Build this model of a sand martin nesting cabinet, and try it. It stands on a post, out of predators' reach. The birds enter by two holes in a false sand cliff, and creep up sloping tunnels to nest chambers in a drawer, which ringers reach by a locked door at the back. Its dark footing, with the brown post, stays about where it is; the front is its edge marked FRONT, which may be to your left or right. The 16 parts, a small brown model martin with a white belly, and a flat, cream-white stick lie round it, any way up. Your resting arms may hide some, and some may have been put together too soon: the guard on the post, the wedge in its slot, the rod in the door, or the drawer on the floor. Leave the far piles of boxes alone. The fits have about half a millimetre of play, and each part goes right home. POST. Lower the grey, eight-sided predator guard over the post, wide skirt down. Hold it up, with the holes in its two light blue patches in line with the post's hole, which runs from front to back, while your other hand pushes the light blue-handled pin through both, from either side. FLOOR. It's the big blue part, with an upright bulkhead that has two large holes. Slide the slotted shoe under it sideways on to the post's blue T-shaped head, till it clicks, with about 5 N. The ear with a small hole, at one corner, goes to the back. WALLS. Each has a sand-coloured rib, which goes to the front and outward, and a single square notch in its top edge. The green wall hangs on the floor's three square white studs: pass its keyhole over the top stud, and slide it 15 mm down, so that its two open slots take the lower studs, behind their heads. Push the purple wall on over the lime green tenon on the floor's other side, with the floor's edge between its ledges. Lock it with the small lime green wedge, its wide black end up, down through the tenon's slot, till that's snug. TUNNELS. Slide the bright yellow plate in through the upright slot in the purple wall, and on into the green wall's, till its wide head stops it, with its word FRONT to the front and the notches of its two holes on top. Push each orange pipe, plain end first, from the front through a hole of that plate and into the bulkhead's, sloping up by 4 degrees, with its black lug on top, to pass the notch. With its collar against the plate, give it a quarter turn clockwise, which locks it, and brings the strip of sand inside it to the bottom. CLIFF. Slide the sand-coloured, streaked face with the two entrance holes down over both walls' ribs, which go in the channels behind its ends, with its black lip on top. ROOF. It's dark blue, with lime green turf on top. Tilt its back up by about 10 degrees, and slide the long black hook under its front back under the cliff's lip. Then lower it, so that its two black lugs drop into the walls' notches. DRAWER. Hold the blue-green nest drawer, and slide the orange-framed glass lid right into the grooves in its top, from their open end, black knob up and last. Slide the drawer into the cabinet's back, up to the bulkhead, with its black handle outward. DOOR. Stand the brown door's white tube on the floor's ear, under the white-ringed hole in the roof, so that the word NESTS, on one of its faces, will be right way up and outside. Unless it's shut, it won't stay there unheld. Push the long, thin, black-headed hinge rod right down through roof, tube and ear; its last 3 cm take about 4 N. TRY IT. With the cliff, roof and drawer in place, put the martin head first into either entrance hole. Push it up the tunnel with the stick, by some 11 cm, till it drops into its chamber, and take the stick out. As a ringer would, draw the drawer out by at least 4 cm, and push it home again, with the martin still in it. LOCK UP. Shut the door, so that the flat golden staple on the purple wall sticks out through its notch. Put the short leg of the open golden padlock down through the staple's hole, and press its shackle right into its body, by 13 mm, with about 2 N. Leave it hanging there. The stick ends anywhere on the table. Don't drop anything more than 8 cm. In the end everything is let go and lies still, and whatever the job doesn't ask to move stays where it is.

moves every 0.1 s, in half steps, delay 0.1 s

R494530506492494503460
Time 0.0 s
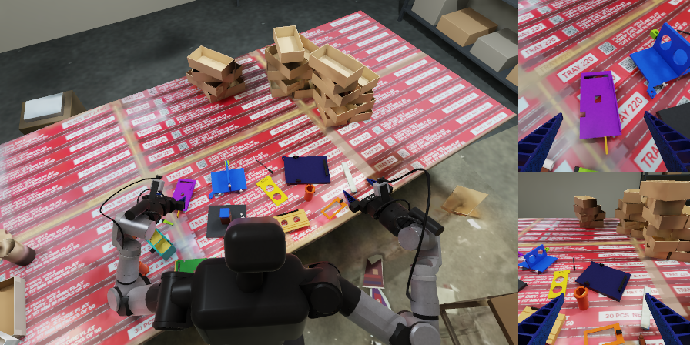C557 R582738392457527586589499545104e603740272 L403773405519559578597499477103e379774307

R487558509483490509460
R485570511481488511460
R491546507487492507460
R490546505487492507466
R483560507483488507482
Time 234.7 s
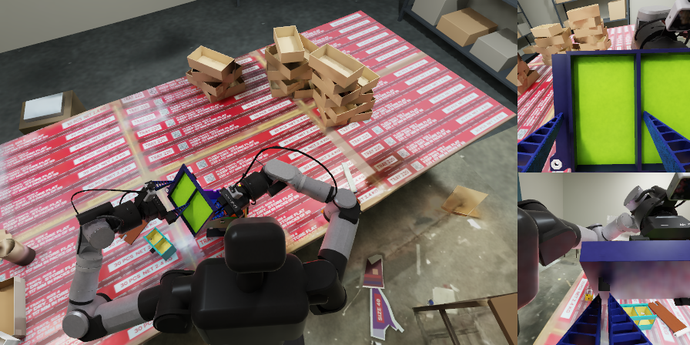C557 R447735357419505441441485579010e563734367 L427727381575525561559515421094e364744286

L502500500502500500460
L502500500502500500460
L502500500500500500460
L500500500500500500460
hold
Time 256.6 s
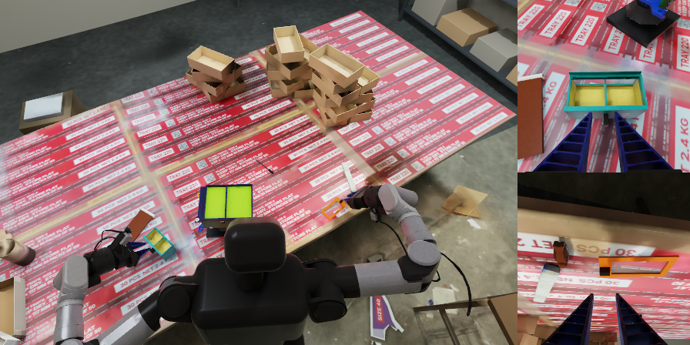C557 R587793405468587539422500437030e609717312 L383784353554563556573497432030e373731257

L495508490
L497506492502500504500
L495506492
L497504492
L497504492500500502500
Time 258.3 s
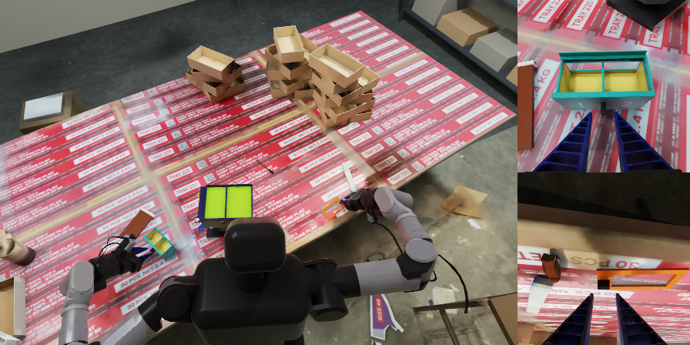C557 R586800406469587539422500437030e609720314 L382793352551565556574500433030e375734255

R496506506 L506508504
R498508504 L504508504
R498510502 L506508504
R500508502 L504508504
R498508504 L506508504
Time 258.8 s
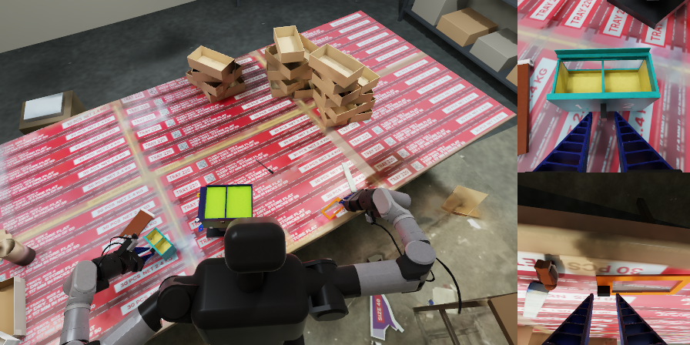C557 R585802407468587539422500437030e609724314 L383795353551565556574500433030e374735256

R498510504 L504510504
R498506504 L504506502
R500502502500500500470 L502502502500500500470
R502498502500500500470 L502500502500500500470
R500500500500500500484 L502500500500500500484
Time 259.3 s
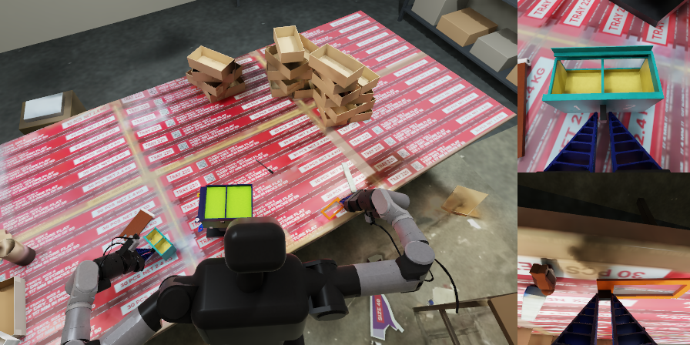C557 R585803408468587539422500437017e609726314 L384797353551565556574500433011e374735256

R500500500500500500484 L502500500500500500494
R500500500500500500484 L502500500500500500494
L500500500500500500494
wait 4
L500472502
L500444502
R498472502 L510428523510508499494
R496442502 L517428539516512495494
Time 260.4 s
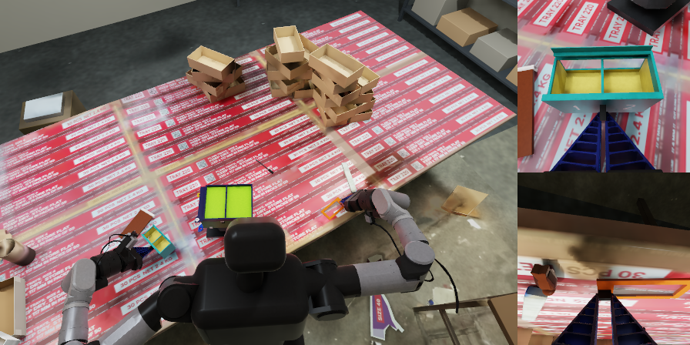C557 R585803408468587538422500437016e609725314 L384790354552565556573500432007e374733257

R473426512508496507490 L524434560521518493494
R451432515509494513490 L529440572525524494494e468506558
R441448518509492515490 L532448562523522494494
R436460520511490515490 L527454548518518495494
R435468517511490515490 L527454542516518497494
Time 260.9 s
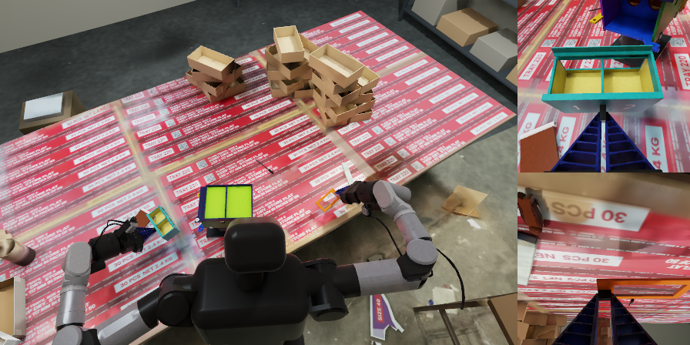C557 R575787411459581542425497434016e609720314 L391774368565551557561510421007e368734267

R457478511507494511490 L516468527510510499494
R443464516511492515490e502530504 L526454534512516499494
R414448522515488521490e501542510 L543430551518526499494
R400434521516484523490 L550414558520530501494
R403434515517482521490 L549416552518530501494
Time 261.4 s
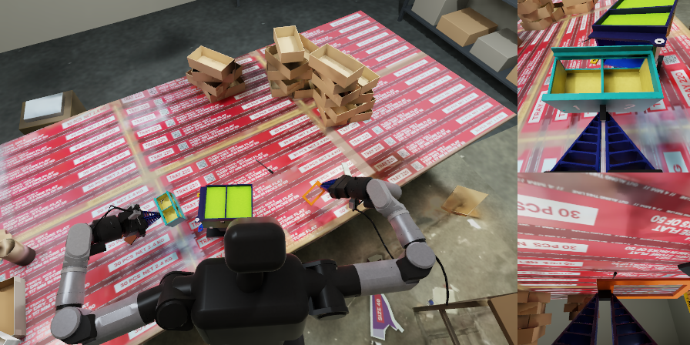C557 R557777415444569546432493427016e609727316 L400761379575543550545521413007e364731280

R403434511517482521490 L551418552516530507494e496422588
R403430507517482521490 L550420554511530511494e510396593
R405428505519482519490 L561430548507526519494
R407426506519480519490 L569440545504522524494
R420438502515482515490 L571456523504520522494
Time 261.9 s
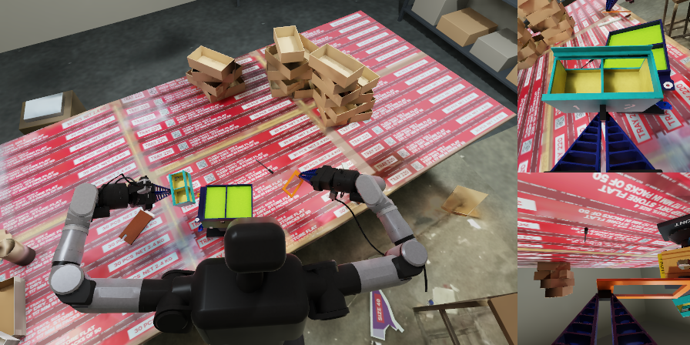C557 R533760418426550544446494416016e607735323 L415741391582547533518533407007e365710302

R436448502513486511490 L560474506500514522494
R442454500511486509490 L562478496501512520494
R462470501508492507490 L544482497501510512494
R462472505508492505490 L543486489501510512494
R447466506512488503490e475522542 L555486484501510518494
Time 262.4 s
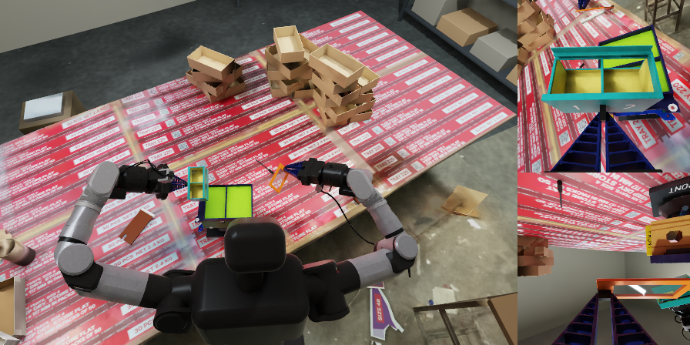C557 R518748418417539539457498410016e603740331 L430735392576560524501536407007e373695310

R439456506514484503490e468522550 L570480479503514520494
R462468503508490505490 L545486487501510512494
R459476509506492498490 L537492481501508512494
R445478514509490493490 L546494471501510518494
R433468515513486493490 L557490464504512522494
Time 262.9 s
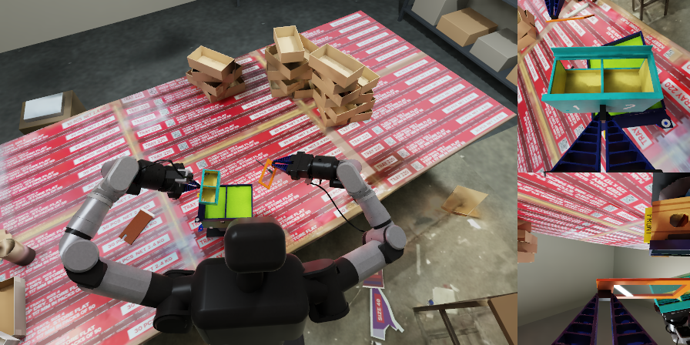C557 R505741420413536533466506406016e596742341 L442732388569571518488535407007e378688312

R457480511506492496490 L536492478503508514494
R459480509507494490490 L528500472505506514494
R447474510507492482490 L527506462507504519494
R433464507509490481490 L534506450506508523494
R459476507507494488490 L522504469505506514494
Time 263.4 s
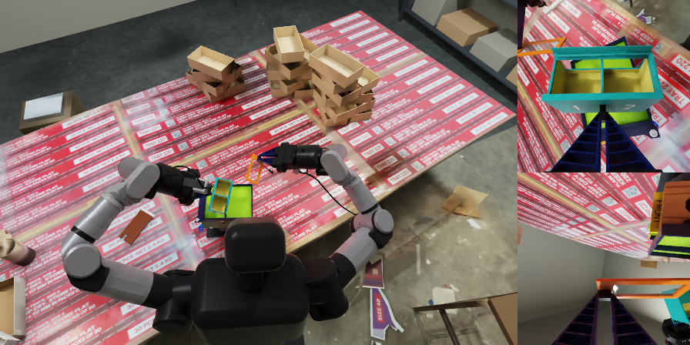C557 R491735422415543529476516404016e587736353 L451732379557581517477535409007e383682309

R464470499507496488490 L509500489504504504494
R458460495509496483490
R447442488511494481490
R468464496507498486490
R477460490509500489490
